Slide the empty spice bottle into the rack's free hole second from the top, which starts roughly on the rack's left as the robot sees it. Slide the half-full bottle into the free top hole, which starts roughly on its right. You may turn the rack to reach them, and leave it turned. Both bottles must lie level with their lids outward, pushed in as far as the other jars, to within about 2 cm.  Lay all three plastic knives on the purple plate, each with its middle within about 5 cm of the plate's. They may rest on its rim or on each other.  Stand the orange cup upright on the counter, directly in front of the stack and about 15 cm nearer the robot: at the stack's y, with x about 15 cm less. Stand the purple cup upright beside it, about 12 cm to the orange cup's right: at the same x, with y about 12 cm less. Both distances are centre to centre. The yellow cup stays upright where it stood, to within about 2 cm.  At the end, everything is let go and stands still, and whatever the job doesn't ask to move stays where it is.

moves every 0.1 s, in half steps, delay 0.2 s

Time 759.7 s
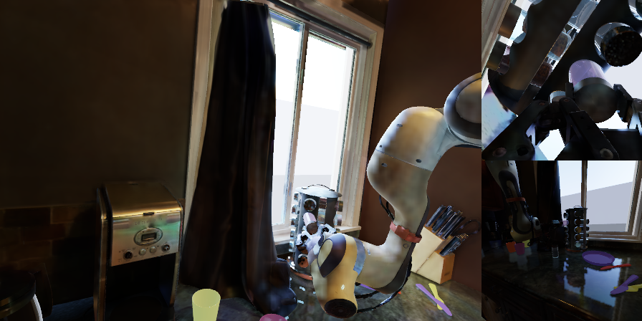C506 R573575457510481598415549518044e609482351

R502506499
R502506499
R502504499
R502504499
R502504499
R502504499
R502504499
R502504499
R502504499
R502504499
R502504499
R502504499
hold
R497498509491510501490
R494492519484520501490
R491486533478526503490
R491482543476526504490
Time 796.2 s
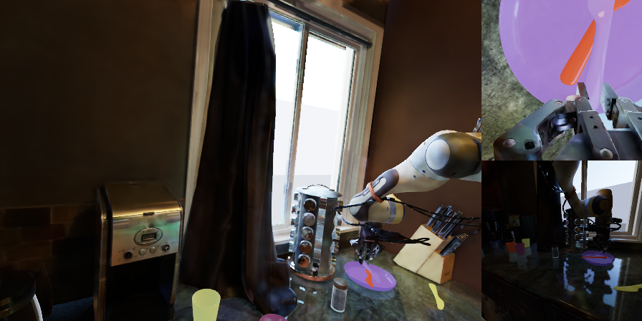C506 R644624488502599510400501510020e638501378

hold
hold
hold
hold
hold
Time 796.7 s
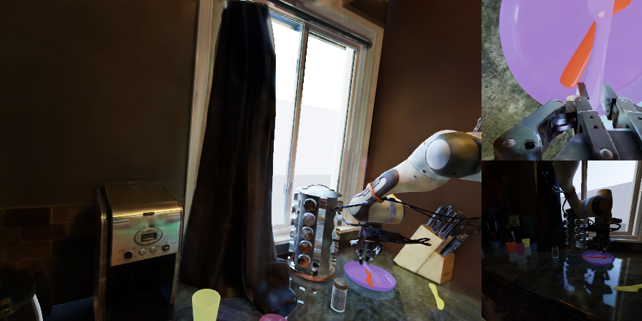C506 R644624488502600510400501510020e638501378

R499500503503500501516
R499500503503500501516
R499500503503500501516
R499500503503500501508
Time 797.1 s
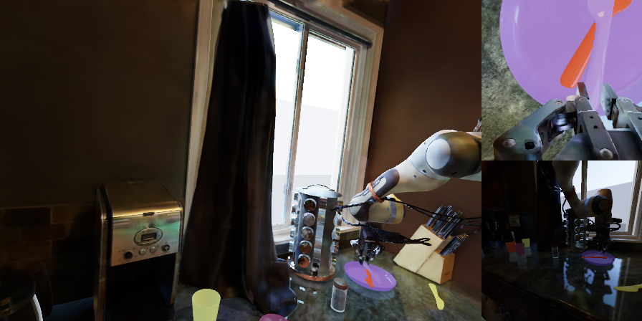C506 R644624487502600510400501510032e638500378

hold
hold
hold
hold
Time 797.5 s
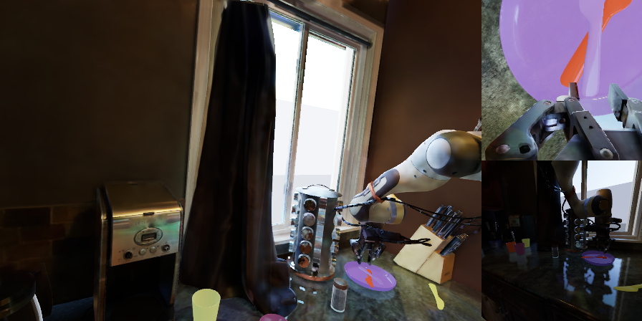C506 R644624488502599511400501510037e638500378

hold
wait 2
R513464491498504501500
R528430481498508501500
R553430464498512501500
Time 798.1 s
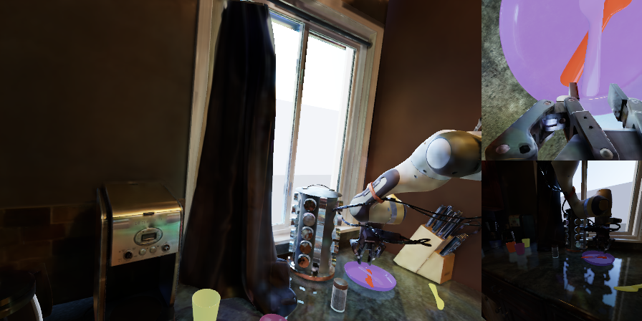C506 R644623488502599511400501510037e638499377

R569444445497516502500
R576468433497518502500
R577486428496518501500
R574492432497518502500
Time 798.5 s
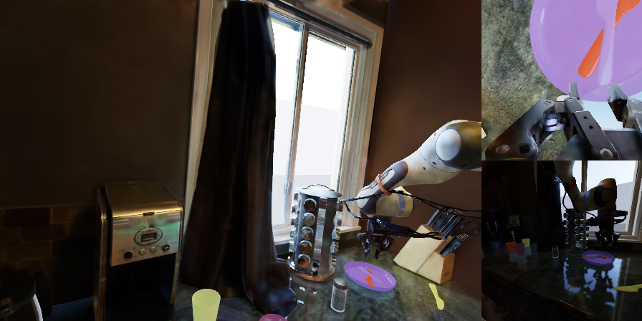C506 R654614484503599512401501516037e640494372

R572492438498518501500
R571490441499520503500
R572488443501520502500
R572488446501518502500
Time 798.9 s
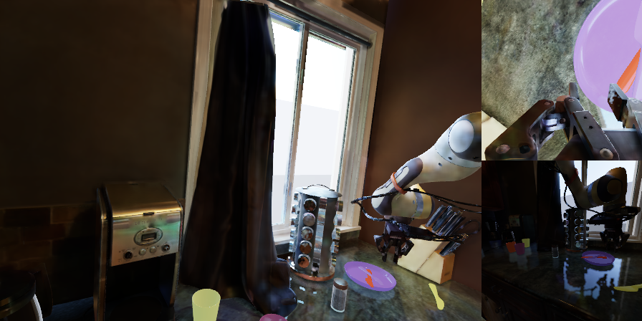C506 R666613474504599510403501525037e643489367

R572488446501518502500
R572488446501518502500
R571486448501518502500
R574490449501518502500
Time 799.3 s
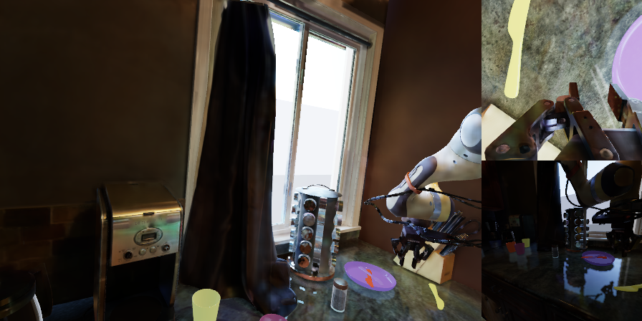C506 R679612464505599509407501536037e646485362

R574494452503516501500
R569496455503516501500
R549498469503510501500
R532512483501506502500
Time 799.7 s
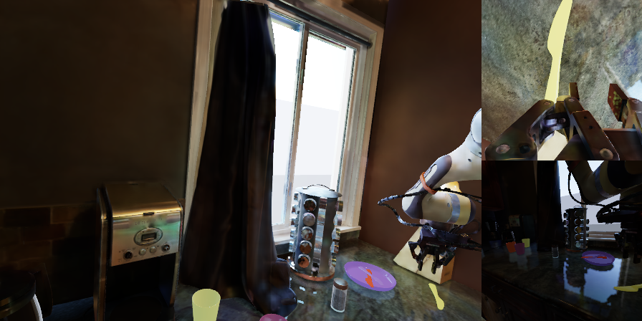C506 R690612457506599509410501544037e648483359

R520522494
R516530501
R516532506503500501500
R518534509
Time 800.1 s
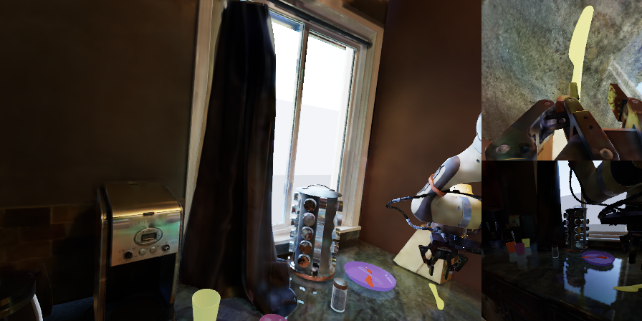C506 R693613453505599509412501547037e649483359

R517532510
R518528512
R516526513
R516524513500498500500
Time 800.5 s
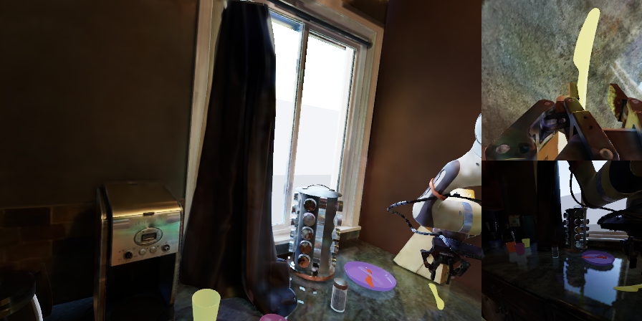C506 R695617452506599509413501549037e650484360

R515522514
R513518515
R512512518
R511508519
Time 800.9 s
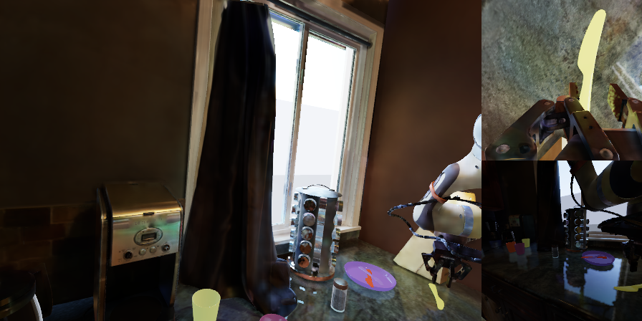C506 R695620451506599509413501549037e650485361

R511506519
R511506519
R511506519
R510506518
R509506513
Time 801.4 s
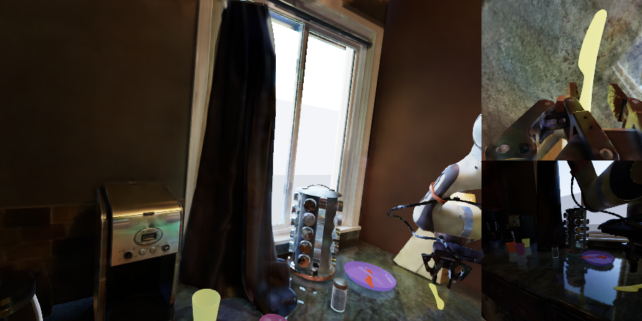C506 R696620452506599509413501549037e651485362

R506506508
R503502505
hold
hold
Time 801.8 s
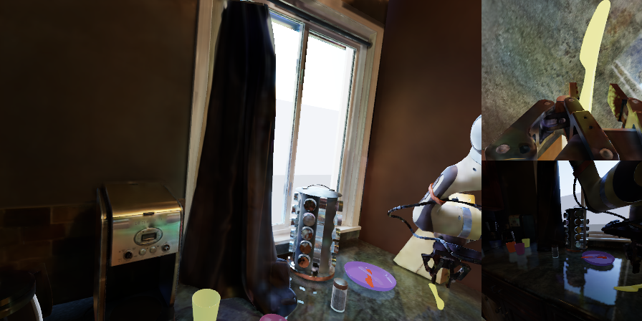C506 R697621454506599509412501548037e651487363

R498498497
R497498495
R497498495
R497498495
R497498495
R497498495
R497498495
R497498495
R497498495
R497498495
R498498497
R498498497
R498498497
R497516499
R496530501
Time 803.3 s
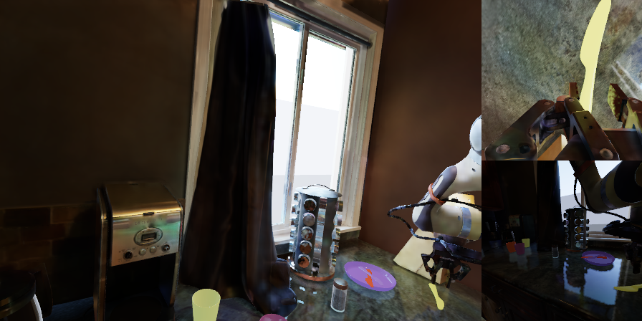C506 R697621454505599509412501548037e651487363

R496538505
R497544509
R500544514
R502540518
R504538519
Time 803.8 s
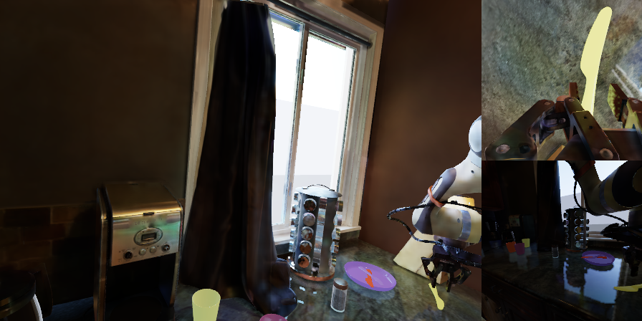C506 R696625452505600507412500548037e651488364

R505530521
R506528523
R506528523
R507528524
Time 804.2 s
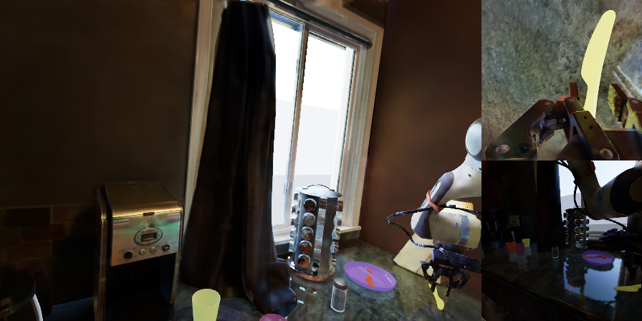C506 R696628452505600507412501548037e652490366

R507526524
R507522524
R507516524
R507514524
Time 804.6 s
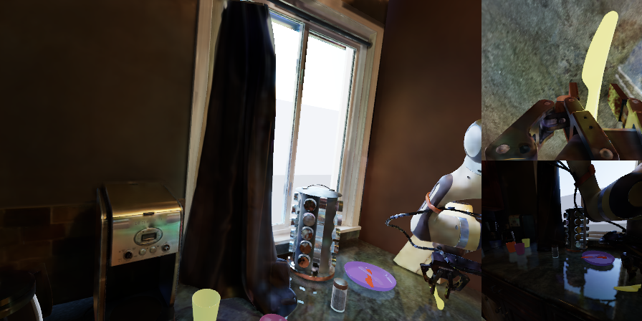C506 R696630452505600507412501548037e652491367

R507512524
R505514521
R505512514
R505506507
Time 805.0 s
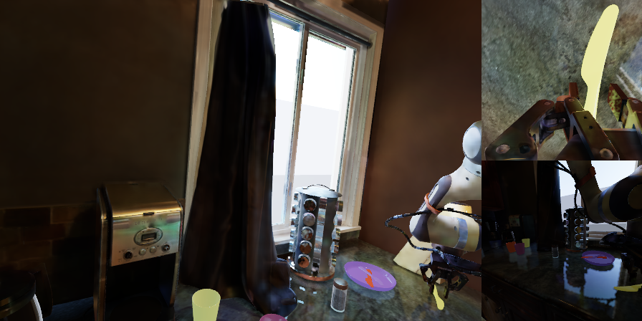C506 R696631454505599509412501548037e652492368

R504502502
hold
R499496498
R496496498
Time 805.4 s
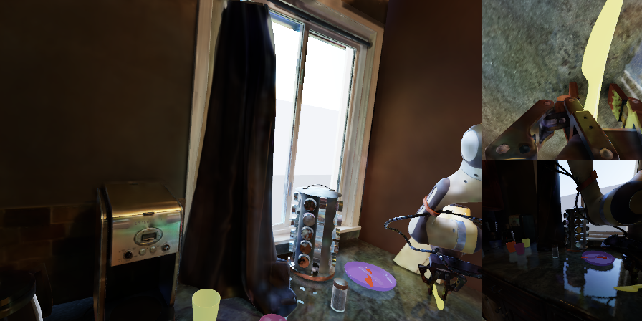C506 R697632455506599509412501548037e653493369

R496496498
R498496497
R498496497
R498496497
R498496497
R498496497
R498496497
R498496497
R498498497
R497498495
R498500494
R498500494
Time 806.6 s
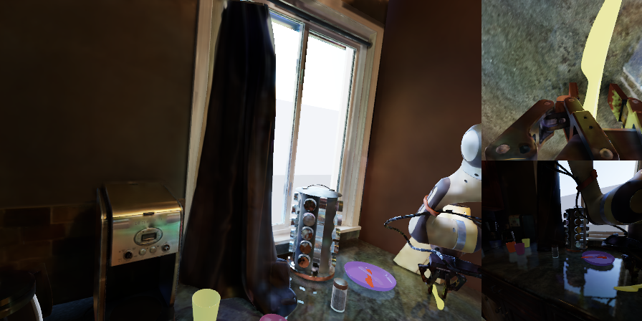C506 R697632455506599509412500548037e653493369

R498500494
R498500497
R499500498500500500463
R499500498500500500463
R500500500500500500468
R500500500500500500476
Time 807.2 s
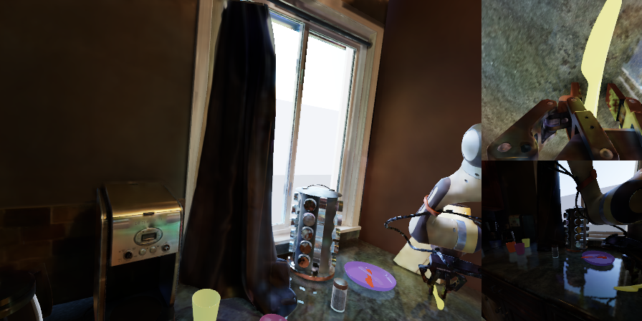C506 R696632455506599509412500548024e653492369

R500500500500500500484
R499506498498500501488
R499508496498500501489
R499508496498500501489
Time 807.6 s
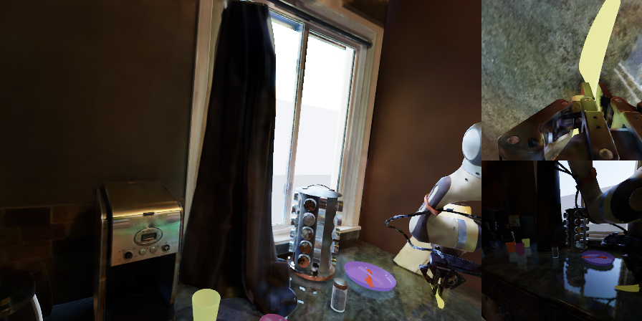C506 R697631455506599510412500548011e653492368

R499508496498500501489
R501508497
R501508497
R501508497
R501508497
R496464498
R492418498498496501490
R462400512500482500490
R437394524501468497500
R417422528501460497500
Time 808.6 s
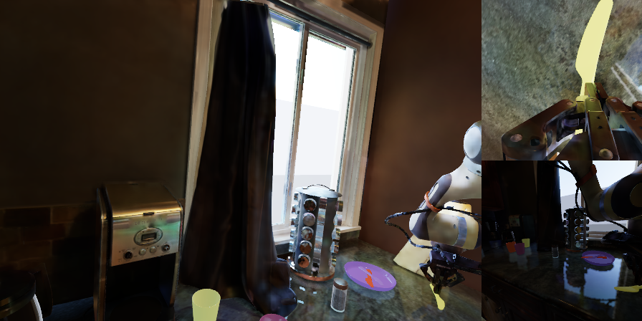C506 R695626455504600509411499546000e651490366

R408452529501456497500
R500500500500500500500
R500500500500500500500
R518500498
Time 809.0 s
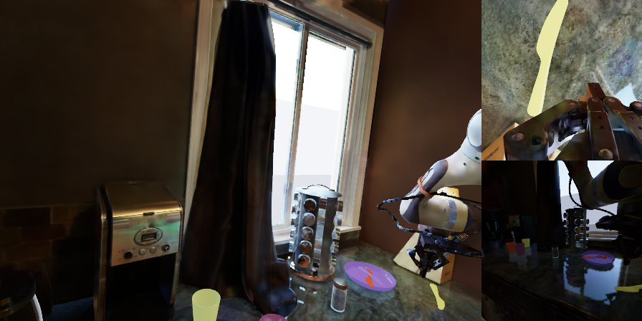C506 R681617460501599510405498531000e648485362

R509494506
R505492511
R505492511
R534494511507512495536
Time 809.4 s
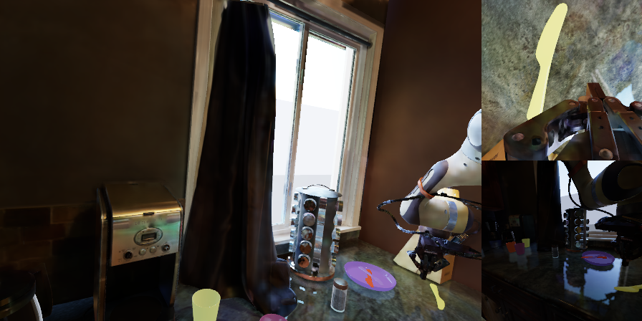C506 R683618458501600509406498533000e648485362

R560496510512520492536
R577498510515528490533
R573514511513526491524
R557524512510522493515
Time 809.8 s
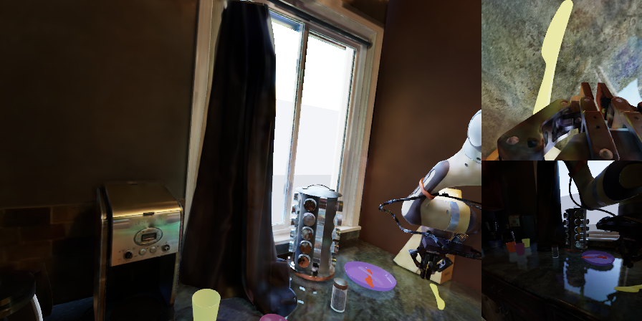C506 R688617458503599512407499538021e649486362

R543530517508518494506
R534528518507514493500
R531524520507512493500
R529518521507512495500
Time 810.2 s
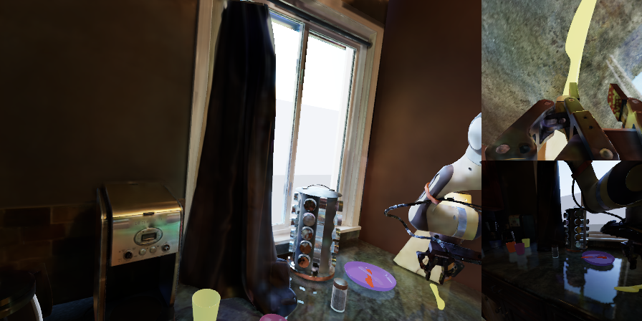C506 R695622457507599514411500545036e650487364

R528514522507510495500
R528512522507510495500
R529512524507510495500
R528512522507510495500
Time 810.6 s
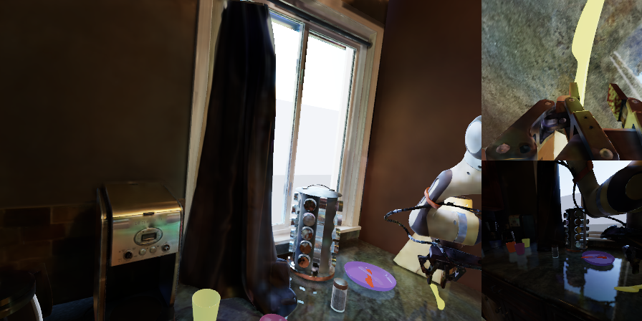C506 R696624457508599515412500547036e651489365

R523508523507508495500
R520504522505506497500
R519500524505506497500
R518498522505506497500
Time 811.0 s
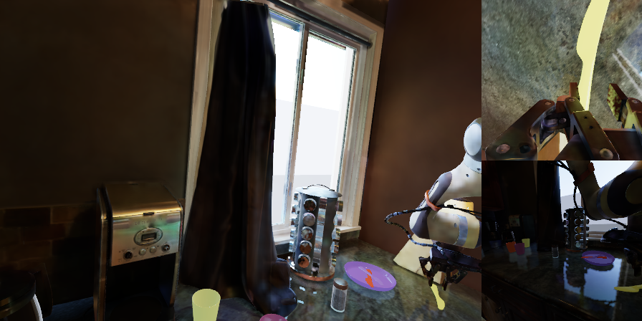C506 R698625457509598516413500549036e651490366

R518498522505506497500
R514500517503504498500
R511502512
R506502505
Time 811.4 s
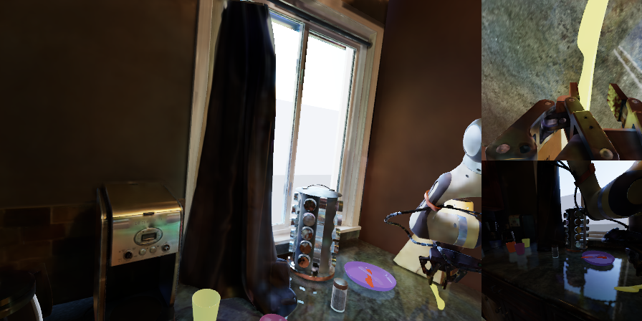C506 R699625459510598517414500550036e651490367

R502502503
hold
hold
hold
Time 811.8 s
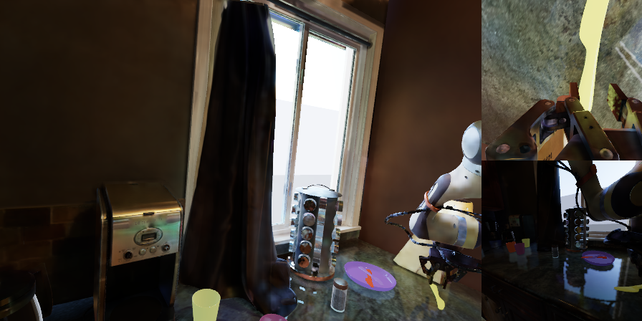C506 R700625460510598518414500551036e652491368

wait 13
R500504500
R500510500
R503514501500498500500
R504520502
R505522504
R508526504
R510526508
R510526508502496499500
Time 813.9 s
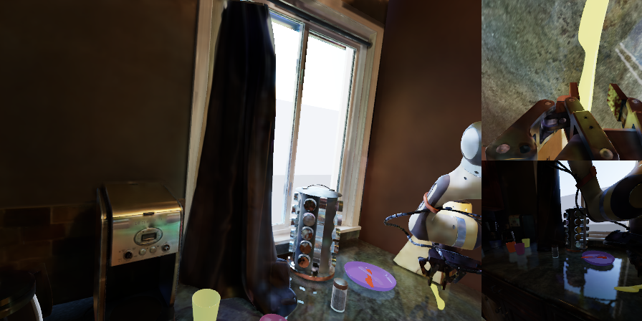C506 R699627460510598517414500551036e652492368

R510524510
R510522510
R510518510
R511514509
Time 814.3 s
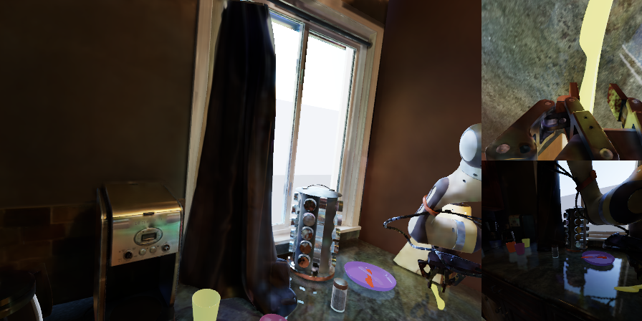C506 R699629460511598517414500550036e652493369

R511510509
R511508509
R511508509
R510510510
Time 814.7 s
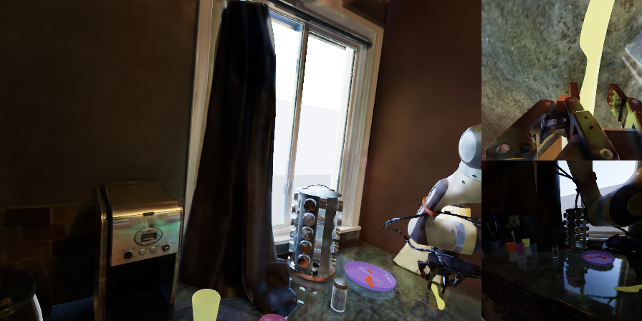C506 R700630460511598517414501550036e652494370

R508510509
R506508505
R502504503
hold
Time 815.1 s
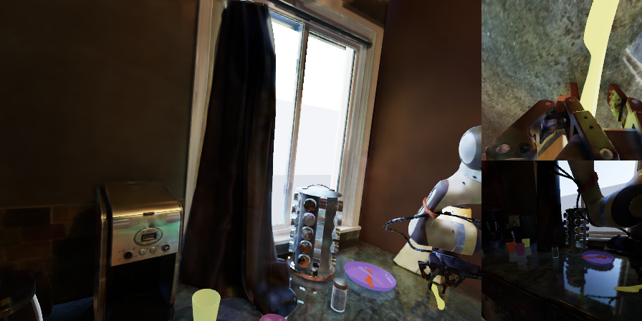C506 R701631461511598518413501549036e653494370

R497498502
R496498501
hold
hold
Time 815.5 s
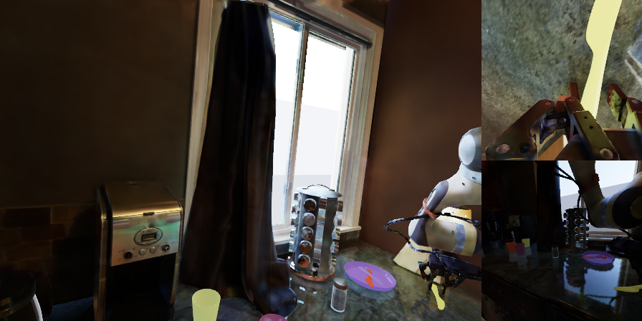C506 R701631462511598518413500549036e653495371

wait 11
R498502494
R497506492
R499506491
R498504494
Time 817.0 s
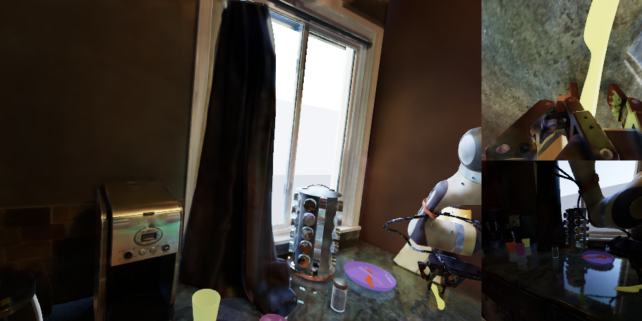C506 R701632461510598518413500549036e653495371

hold
hold
hold
R500500500500500500464
R500500500500500500464
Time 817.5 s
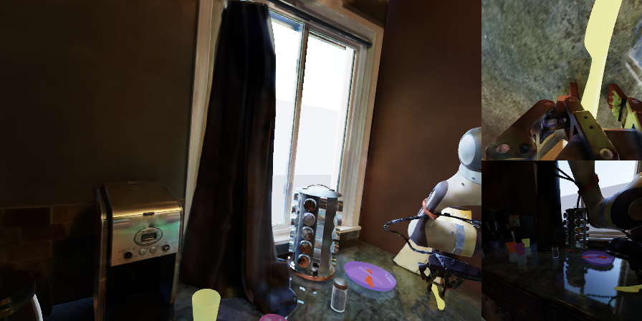C506 R700632461510598518413500549036e653495371

R502500499500500500468
R502502496500500500477
R502502496500500500484
R502502496500500500484
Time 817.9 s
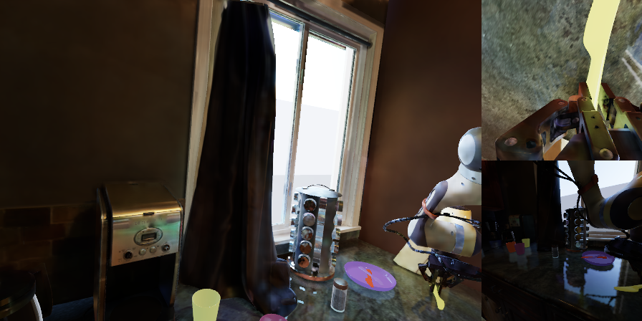C506 R700632461510598518413500549016e653495371

R502502496500500500484
R502502496
R502502496
R502502496
R502502496
R499456498
R496412498497498499490
R462392512497484499490
R426386519497470499490
R401416525497462499490
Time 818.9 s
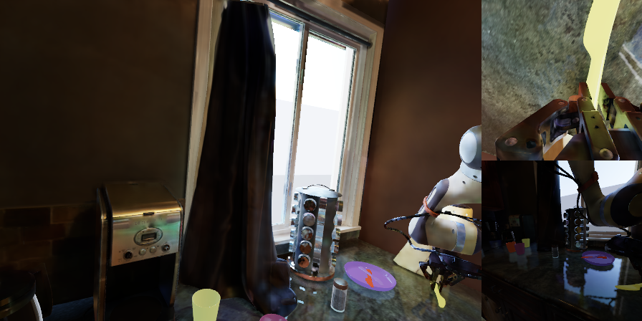C506 R700626462510598519412500548016e652492369

R392448523496460501490
R406476519494464499490
R413486519494464499490
R415488522496462498490
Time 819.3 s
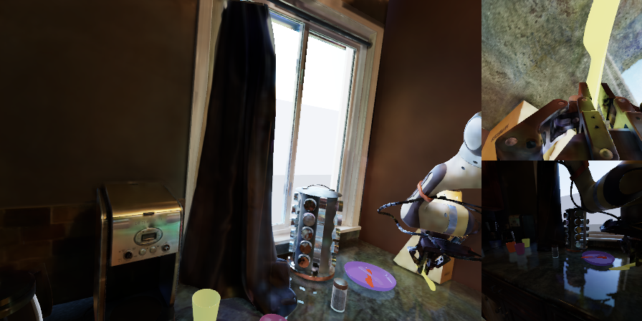C506 R685616467506598521405499530016e648487364

R423486522496464498490
R421484526496464498490
R417482528496462498490
R423480529496466498490
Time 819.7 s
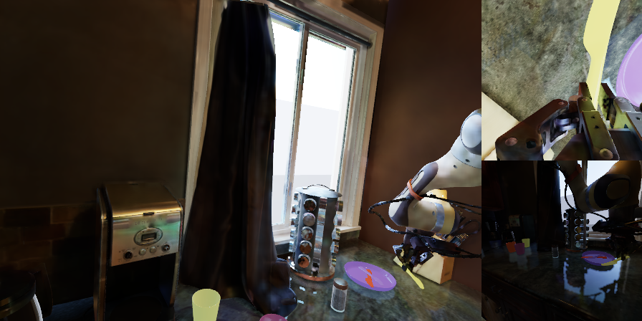C506 R673617469502598521401500513016e646487364

R419478534496464498490
R418478537496464498490
R425480535496466498490
R422484539496464498490
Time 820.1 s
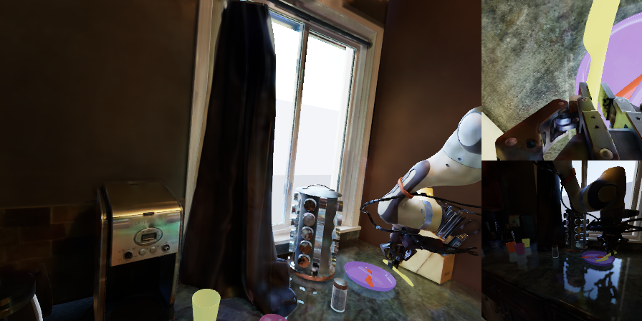C506 R660616473499598521400500494016e644487365

R425488539496466498490
R431492540498468497490
R451496534498476497490
R467512530498482497490
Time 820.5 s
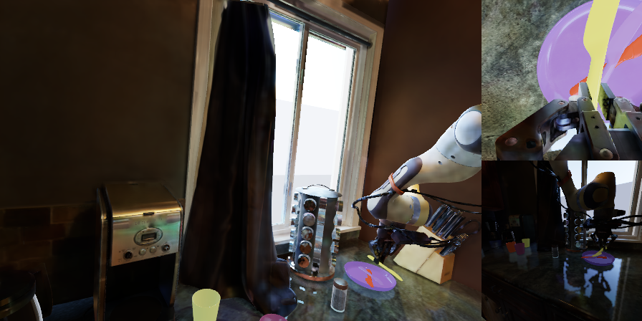C506 R648614476495598520403500477016e642487365

R481524525496488498490
R487528524496490498490
R490528524498492497490
R491522526499494498490
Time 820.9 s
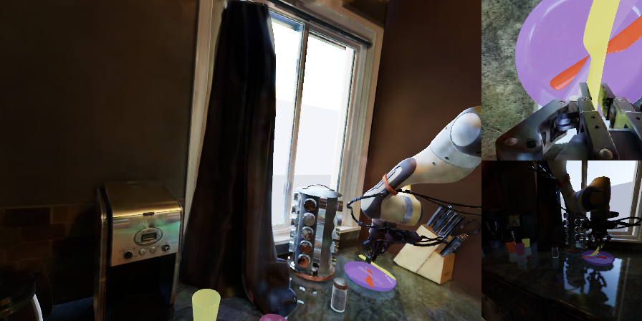C506 R643617477493598519405499470016e641489367

R490518528
R490514528501496497490
R490514528
R490514528502496496490
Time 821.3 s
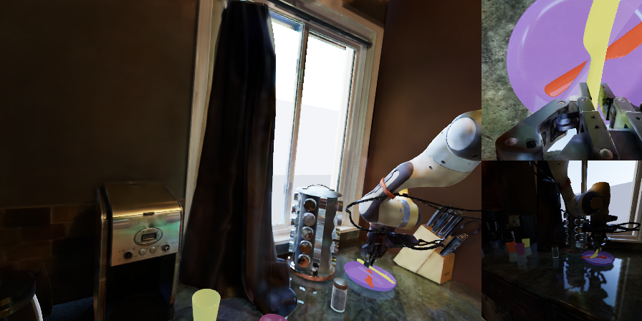C506 R642620477493598517405499468016e641491369

R493510529
R495504528
R498500526
R498498526
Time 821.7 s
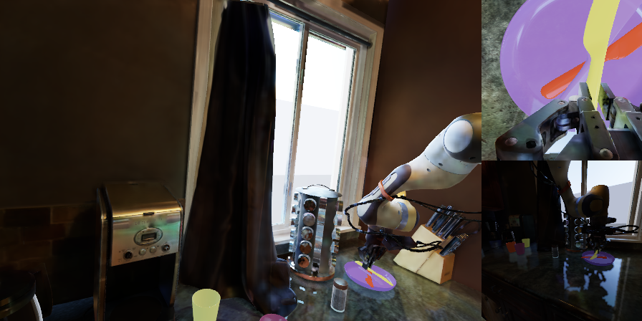C506 R641623477493598517406499466016e641492370

R500496524
R500498524
R498498521
R497502514
